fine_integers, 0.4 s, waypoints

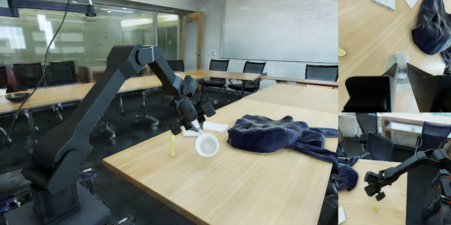R 587 81 144, 61 -7 -79, 58 -64 50, 13. Camera -100 -378 472, 71 64 -30, 67 -74 0
58694,8104,14384,24544,11132,7951,1281

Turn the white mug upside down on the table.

62804,6391,14781,24699,5922,14729,0
